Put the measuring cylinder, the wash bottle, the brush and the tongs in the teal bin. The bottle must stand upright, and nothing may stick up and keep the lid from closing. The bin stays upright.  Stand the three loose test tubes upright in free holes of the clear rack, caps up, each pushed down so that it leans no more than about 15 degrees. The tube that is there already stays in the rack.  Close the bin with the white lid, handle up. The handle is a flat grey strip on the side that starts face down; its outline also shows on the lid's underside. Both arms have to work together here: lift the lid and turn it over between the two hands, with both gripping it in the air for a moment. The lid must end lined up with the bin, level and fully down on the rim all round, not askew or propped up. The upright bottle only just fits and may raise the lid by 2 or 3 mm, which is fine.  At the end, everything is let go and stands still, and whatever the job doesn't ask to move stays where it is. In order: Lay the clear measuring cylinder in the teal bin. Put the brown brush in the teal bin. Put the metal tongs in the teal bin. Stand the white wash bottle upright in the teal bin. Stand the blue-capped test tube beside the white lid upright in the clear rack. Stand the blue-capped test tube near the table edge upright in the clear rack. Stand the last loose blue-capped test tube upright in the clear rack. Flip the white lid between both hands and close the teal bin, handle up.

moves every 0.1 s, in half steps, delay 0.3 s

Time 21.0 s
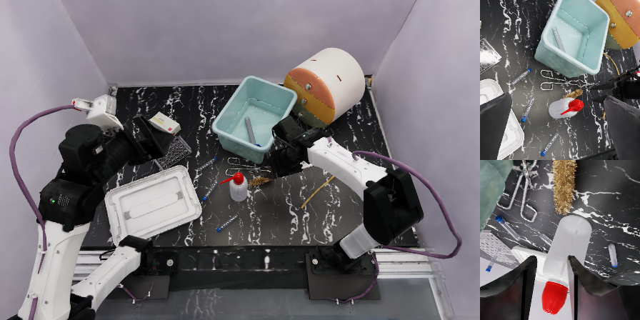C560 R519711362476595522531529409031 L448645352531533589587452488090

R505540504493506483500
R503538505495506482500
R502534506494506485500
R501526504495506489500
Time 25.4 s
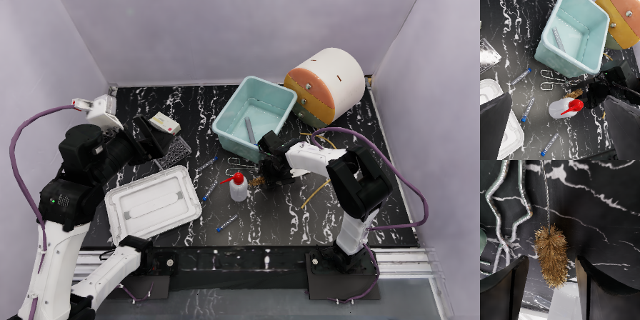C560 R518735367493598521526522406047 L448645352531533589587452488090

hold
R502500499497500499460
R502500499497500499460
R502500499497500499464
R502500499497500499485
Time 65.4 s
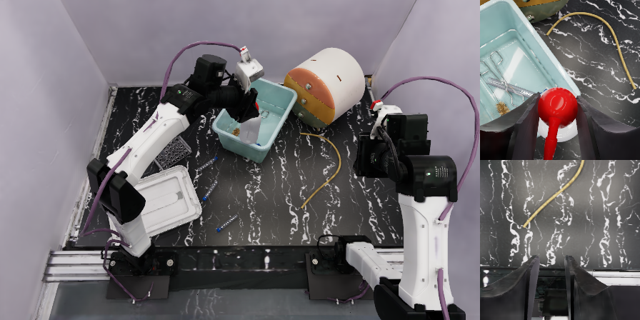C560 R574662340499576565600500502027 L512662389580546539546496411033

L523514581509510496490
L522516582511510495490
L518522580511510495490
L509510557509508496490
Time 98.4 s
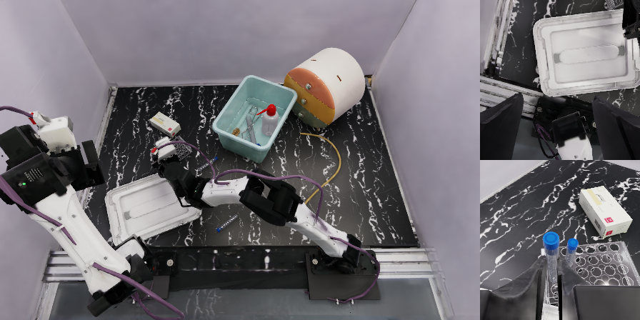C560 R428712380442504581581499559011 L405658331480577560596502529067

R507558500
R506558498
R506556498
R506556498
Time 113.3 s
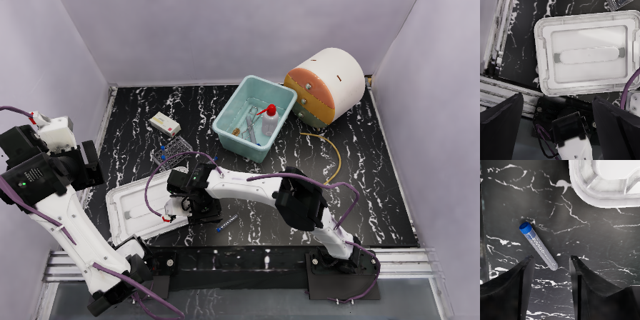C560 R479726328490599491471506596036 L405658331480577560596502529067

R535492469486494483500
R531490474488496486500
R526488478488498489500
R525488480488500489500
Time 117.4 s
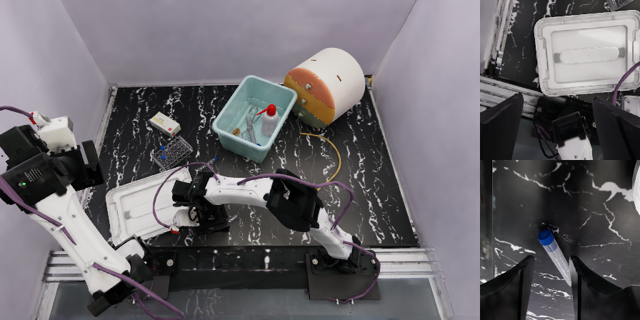C560 R485735323500598482467517593036 L405658331480577560596502529067

hold
hold
R501500502501498502464
R501500502501498502464
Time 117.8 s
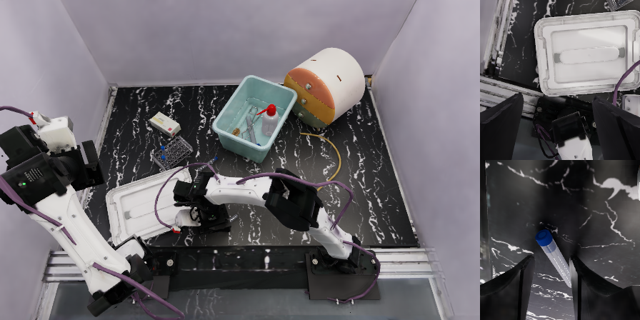C560 R486736323501598482468517593036 L405658331480577560596502529067

R500498500501498502476
R500496500501498502490
R500496500501500502490
R500496500501500502490
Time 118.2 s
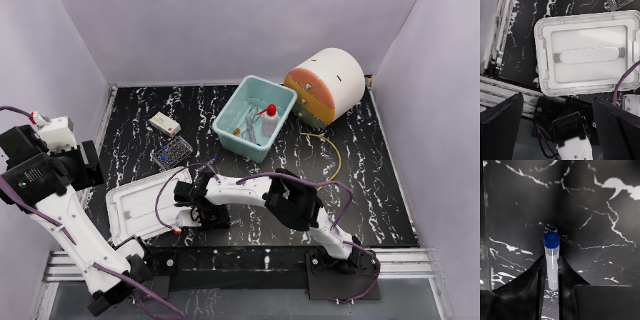C560 R486736323502598482467517593011 L405658331480577560596502529067

R500496500
R500496500
R500496500
R500496500
R498496501
R500496500
R500496500
R500496500
R500468500
R500440500
R488406515503506512490
R474376532505512525490
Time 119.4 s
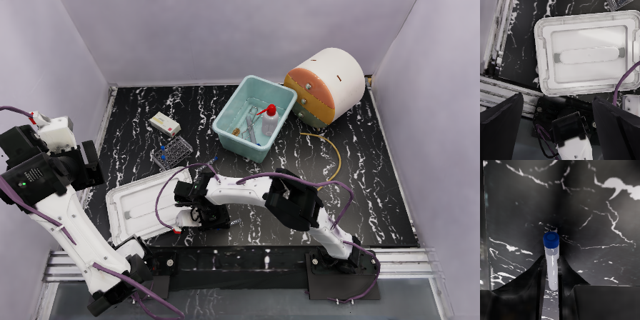C560 R486736323501598482467517593011 L405658331480577560596502529067

R459376554510518539490
R452386564511524548490
R446410566510526551490
R437430564508528555490
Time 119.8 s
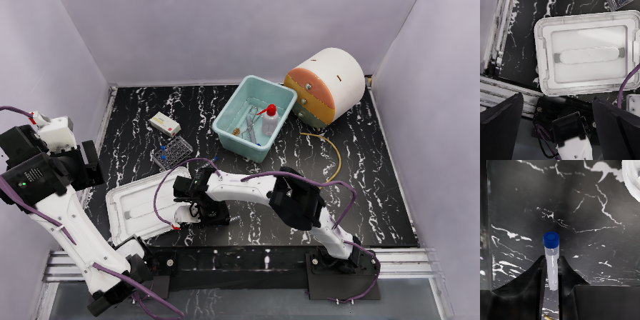C560 R485730326498599484468514594011 L405658331480577560596502529067

R433442562508528558490
R431442562509528559490
R424436566509528564490
R416428569512528567490
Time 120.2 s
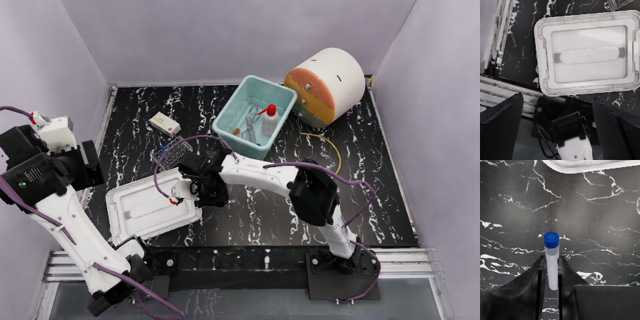C560 R481720337477597492477503597011 L405658331480577560596502529067

R413426571513528569490
R411424572513528569490
R412422574513528569490
R412418577512528571490
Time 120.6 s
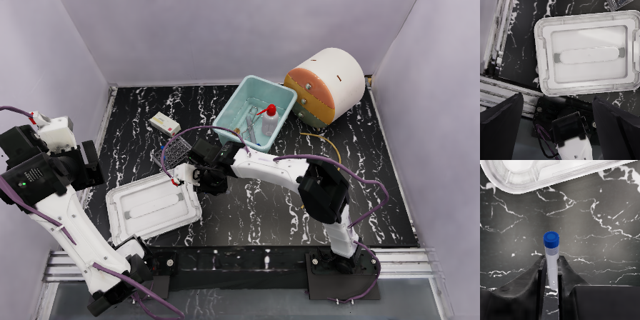C560 R476718347457590501491495599011 L405658331480577560596502529067

R413412578513528573490
R414406580516528574490
R414400580517526575490
R412396581517526575490
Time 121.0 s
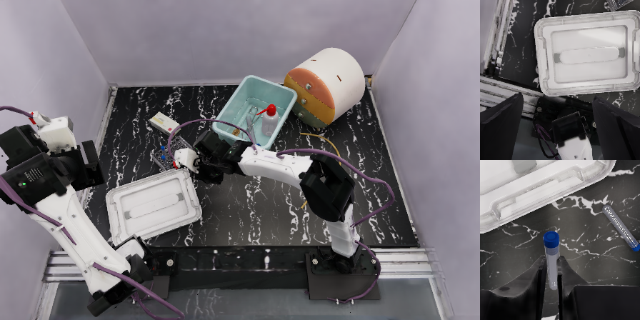C560 R469717357440579513506489599011 L405658331480577560596502529067

R415400582517526575490
R419408584518528573490
R424426583517528571490
R429442584514528568490
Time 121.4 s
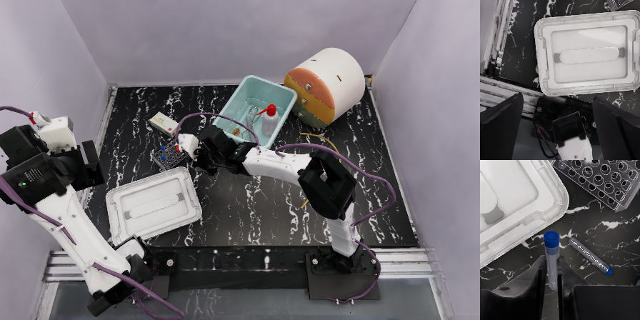C560 R461712368424560526522486597011 L405658331480577560596502529067

R437442586514528568490
R444432589514528568490
R454420589517528568490
R460410590517526568490
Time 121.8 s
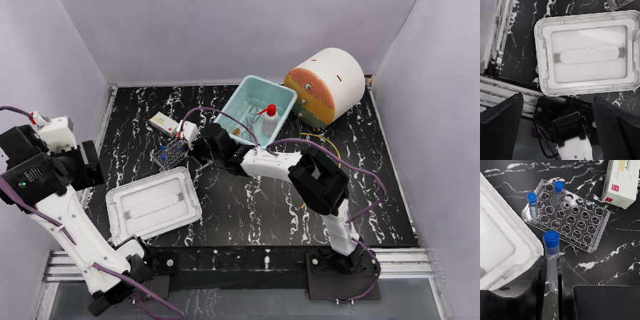C560 R452709378416537538537488592011 L405658331480577560596502529067

R470422576518522563490
R479438558517516556490
R486456541515512548490
R489458527513508540490
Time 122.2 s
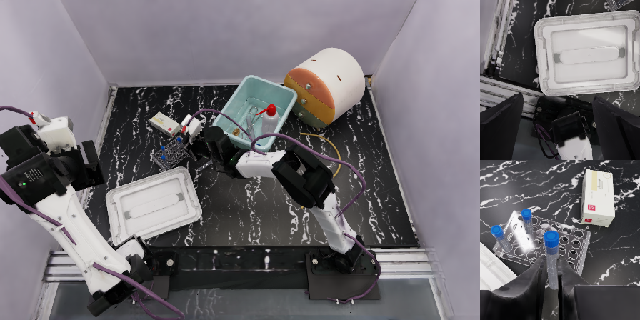C560 R447710389416519550550493586011 L405658331480577560596502529067

R491460516510504532490
R493462507508502526490
R496468505507502522490
R497482502505502518490
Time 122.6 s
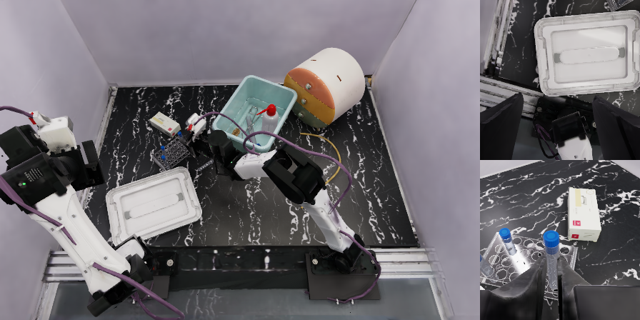C560 R447712395417506556556496583011 L405658331480577560596502529067

R497490502503502515490
R498494501503502515490
R498492501503502515490
R498490501503502515490
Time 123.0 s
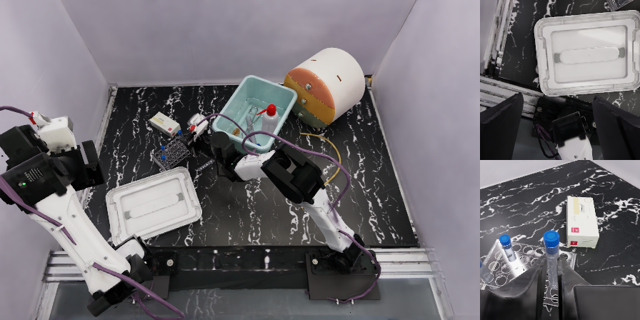C560 R447711395417501556556497583011 L405658331480577560596502529067

R494484502503500515490
R494480502503500515490
R492476503503500515490
R492474503503500515490
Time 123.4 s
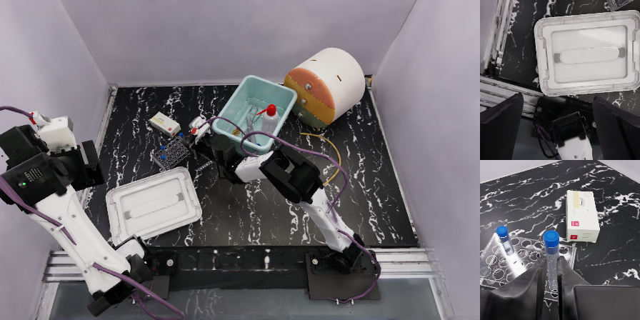C560 R447714395417501556556497583011 L405658331480577560596502529067

R492476503502500513490
R494478502502500513490
R494478502501500512490
R494480502501500509490
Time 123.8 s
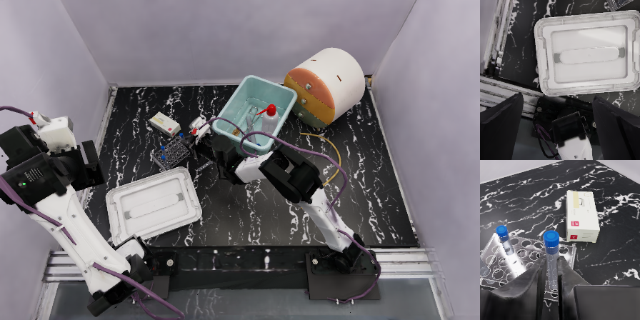C560 R447713395417500556556497583011 L405658331480577560596502529067

R495482503502500506490
R495486503
R497490502
R497492502
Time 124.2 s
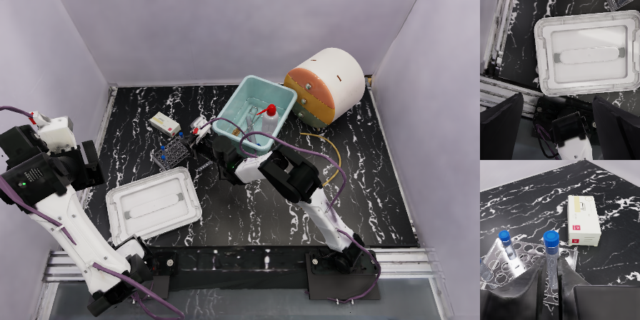C560 R447712395417497556556499583011 L405658331480577560596502529067

R498496501
hold
hold
hold
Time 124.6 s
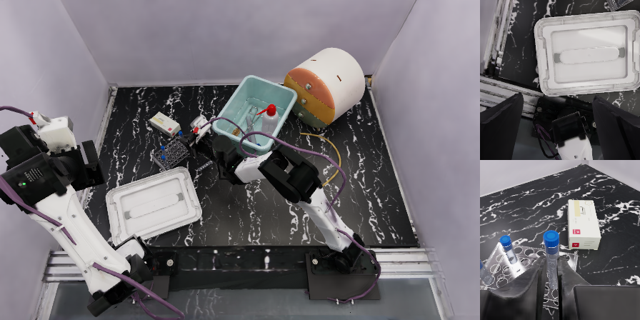C560 R447711395418496556556500583011 L405658331480577560596502529067

hold
R503506501
R506512501
R508516502
R507520500
R507524500
R507528500
R507530500
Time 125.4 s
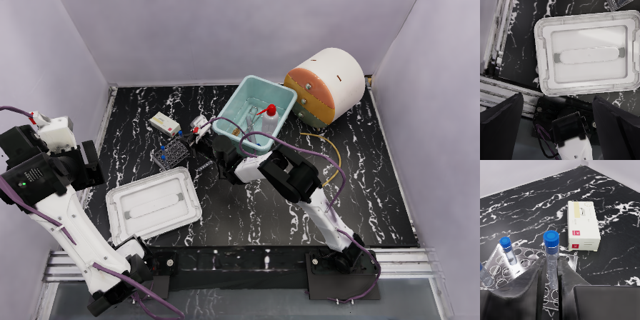C560 R447711395418495557557500582011 L405658331480577560596502529067

R507528500
R506524498
R506520498
R506518498
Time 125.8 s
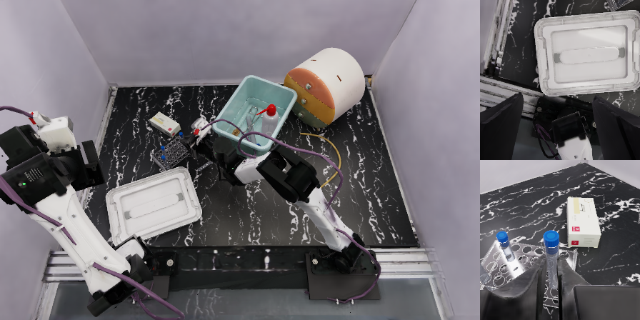C560 R447714395418495557557500582011 L405658331480577560596502529067

R506518498
R504520499
R504524499
R504526499
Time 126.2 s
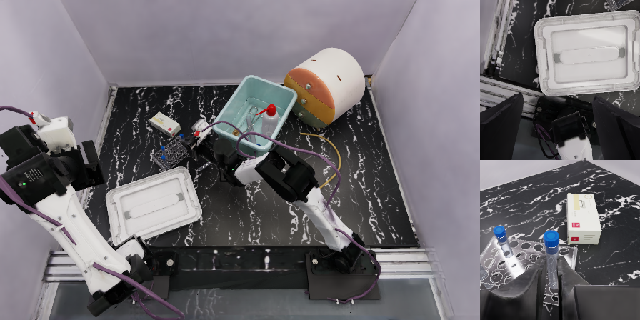C560 R447716395418495557557500582011 L405658331480577560596502529067

R504524499
R504522499
R503518501
R503516501
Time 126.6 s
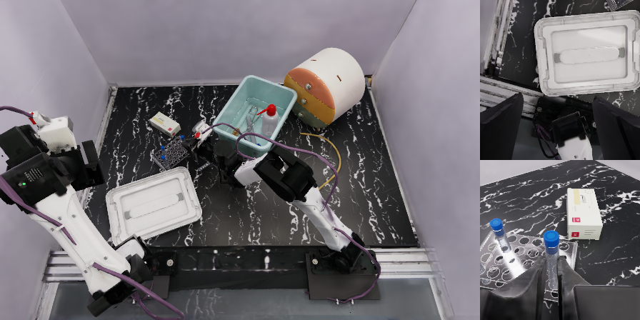C560 R447719395418496557557500582011 L405658331480577560596502529067

R502516499
R500516500
R501512502
R500506500
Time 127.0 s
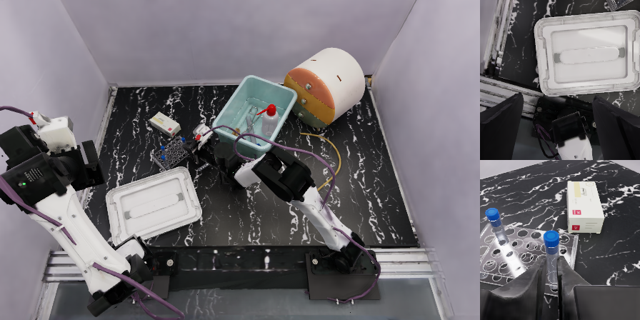C560 R447722395418497557557500582011 L405658331480577560596502529067

hold
hold
hold
hold
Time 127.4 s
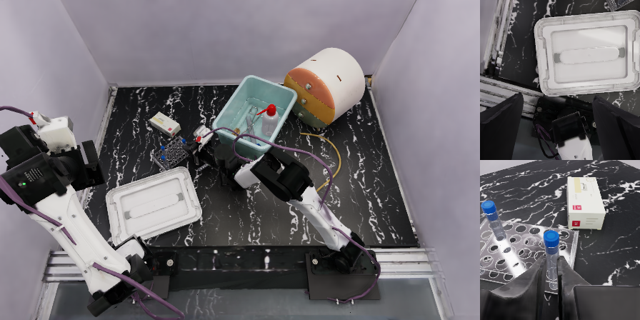C560 R447724395418496557557500582011 L405658331480577560596502529067

hold
hold
hold
hold
R502504499499500498523 L500500500500500500471
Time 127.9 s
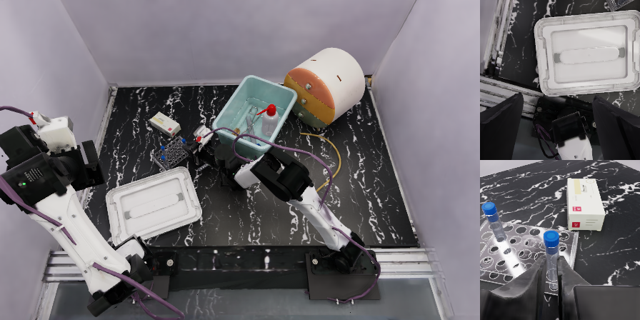C560 R447723395418495557557500582011 L405658331480577560596502529067

R502504499499500498523 L498500501500500500471
R500504500499500498521 L500500500500500500479
hold
hold
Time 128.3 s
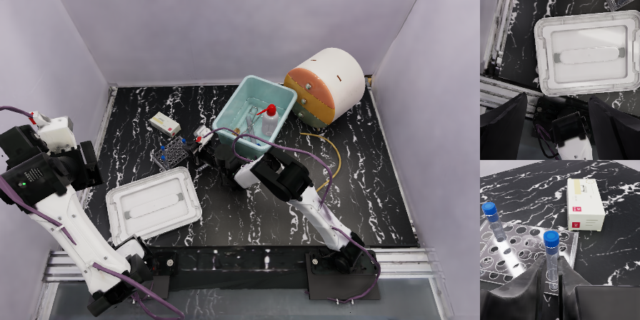C560 R447723395418495557557500582021 L405658331480577560596502529050

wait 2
L516516513503510501500
L534530528504518499500
R502494499 L551546540506526498500
R502482499 L553548549509526499500
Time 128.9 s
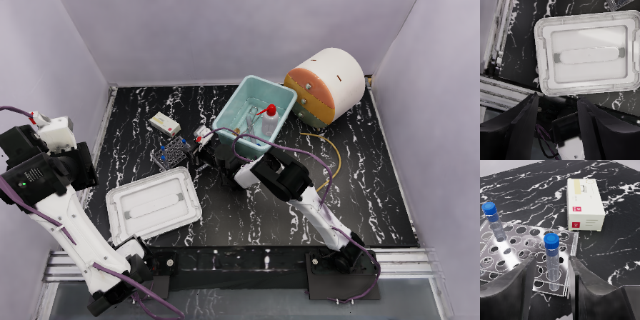C560 R447723395418495557557500582032 L405658331481577560596502528038

R502474499 L546546553512522499500
R502456499 L543546560513520498500
R502436499 L544544562514518500500
R502416499 L545542563514518500500
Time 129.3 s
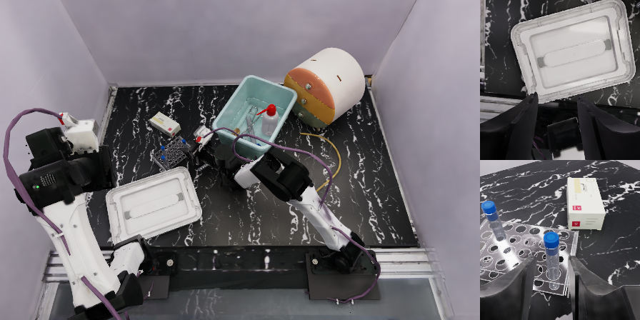C560 R447724395418496557557500582032 L415665335494577563600500510038

R506398491503502505500 L547542565516520499500
R510394483502504503500 L548540567518520498500
R515404475 L548542567517520496500
R527418462494512499500 L553540568518524498500
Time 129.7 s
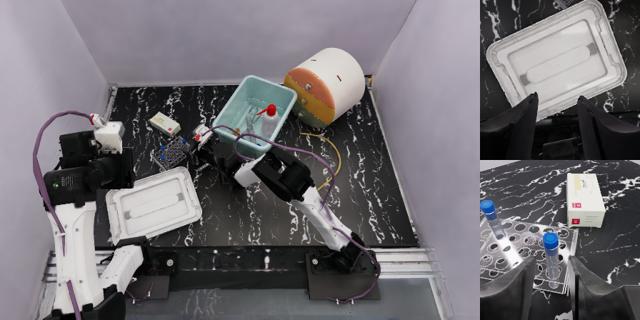C560 R447722395418499557557500582032 L424674342505576565600499493038

R540430451491516497500 L556540568517524496500
R545440438488520493500 L559542569517526496500
R550436432487520495500 L559542566517528496500
R560436435485520496500 L561542565515528494500
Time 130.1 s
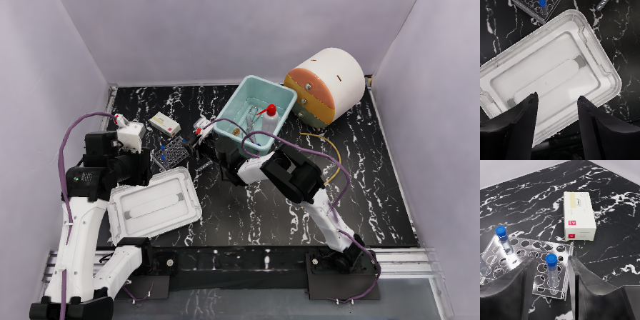C560 R451712394420500559559500580032 L432683349515574566598498479038

R572442442482522495500 L563540564517530493500
R560454460484520498500 L549524551518524495500
R562460463484520498500 L549524551518526495500
R567468460483518497500 L552526552517528496500
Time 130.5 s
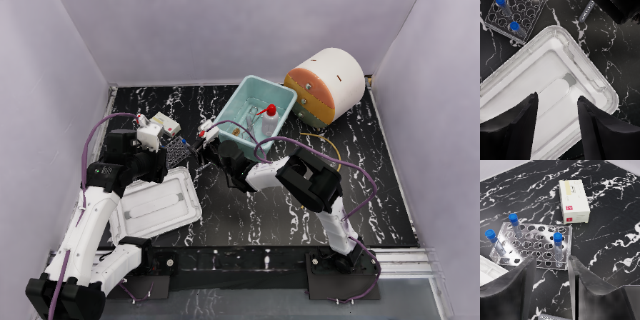C560 R459705385425507565566501575032 L440692357525572564594497467038

R582472454480518492500 L560538556517532496500
R567466460483514497500 L550534546513526498500
R568460461484516498500 L550532546515526497500
R573470462482516495500 L551528547517528496500
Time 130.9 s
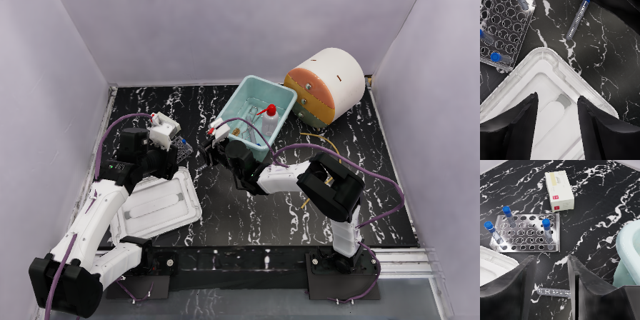C560 R469700381431514571572503569032 L447698363534569564590497456038

R589484457479518490500 L558538553517530496500
R575484464483516492500 L550536541515526497500
R578482466483518492500 L550534541515526497500
R584488467480520492500 L549532544518528495500
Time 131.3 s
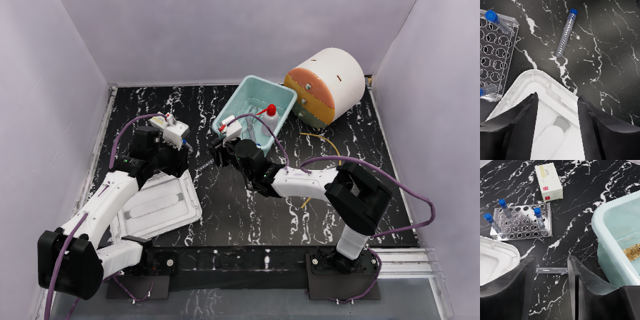C560 R478694376436519574576506564032 L454704369542567561584497446038

R598496463476522490500 L554538551518530495500
R584496467480518492500 L544536540514526495500
R587494468482520491500 L544532540514526495500
R590500468479520487500 L545528542515526494500
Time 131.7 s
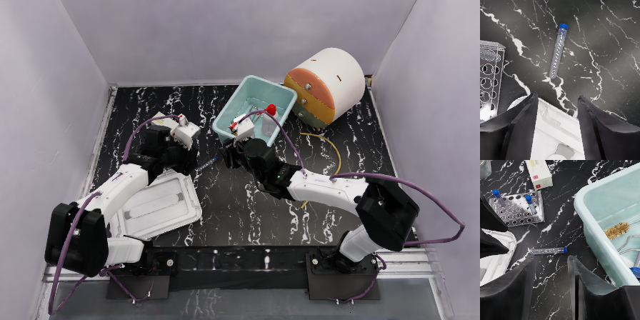C560 R488689371441526577580508559032 L460712374549565558578498437038

R601502463477522487500 L550534546515528494500
R588500469480520489500 L544524540514526495500
R588494469482520491500 L534500532517520496500
R590492468480520489500 L525474529518514495500
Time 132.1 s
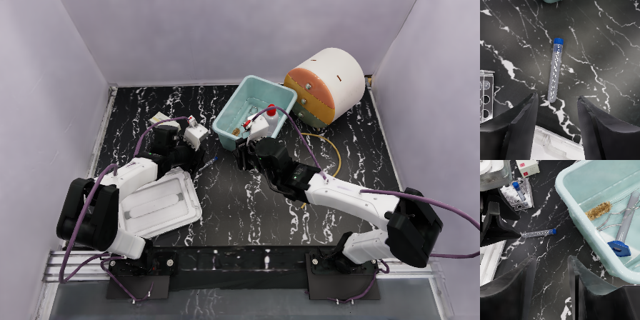C560 R498685367447533578584509553032 L465720379555565553571498430038

R597486465478522489500 L521464527520510494500
R582478471484520494500 L517468522515508494500
R582472471485520496500 L514472517511506495500
R585478469483520492500 L515476514509506496500
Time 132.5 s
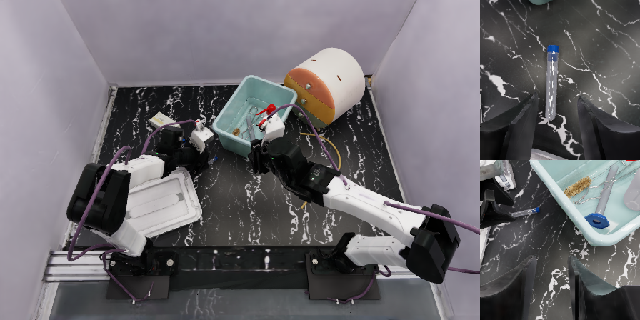C560 R510684363455542579588509546032 L468726381558564550566498425038

R597480465480522489500 L512478514509504496500
R581478469484518491500 L508484509508504497500
R582480464484518491500 L505492504
R585482462482518491500 L501496502
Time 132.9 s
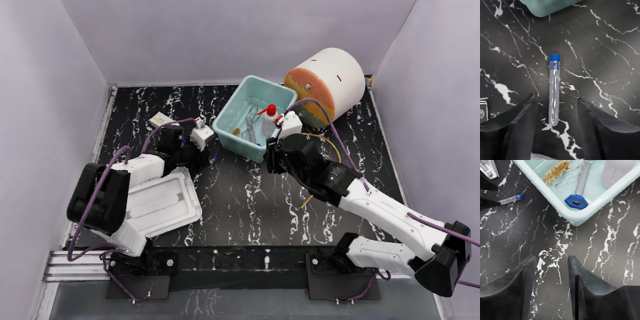C560 R521680359462548579592509538032 L469724383560562551565500424038

R594482460479520490500
R579482463484516494500
R576482458481514494500
R578486454480512492500
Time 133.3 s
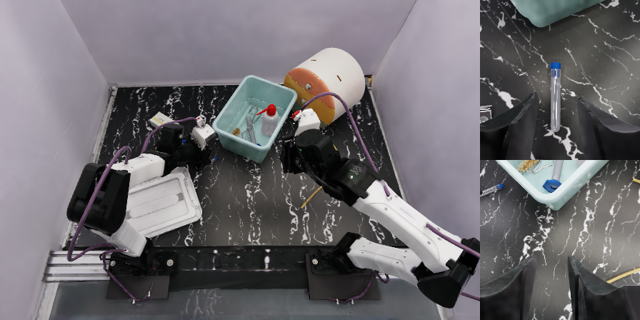C560 R533675356471555579595507530032 L470722384561560552563501423038

R587482453477514491500
R574486459483512492500
R572486453482508491500
R571488452480506489500
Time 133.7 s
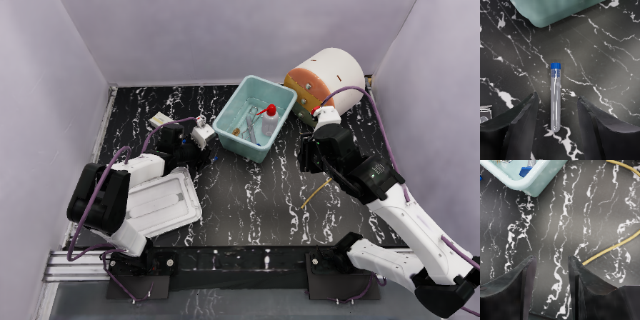C560 R544671353480561577598507520032 L470722384562560551563501423038

R578482452479508490500
R567484457483506490500
R556490457482502491500
R545496460482498491500
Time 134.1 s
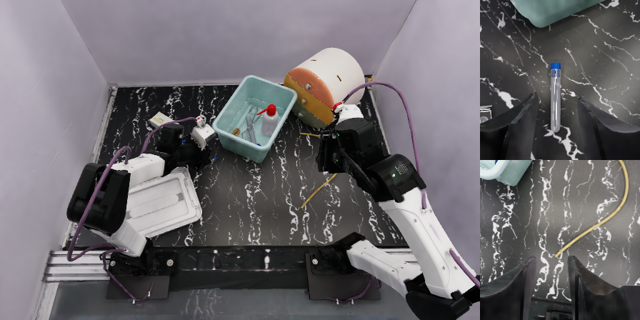C560 R556667349488566574599506511032 L470722384562560551563501423038

R540494463486500493500
R535492466488500493500
R524496472489496495500
R519496475489496495500
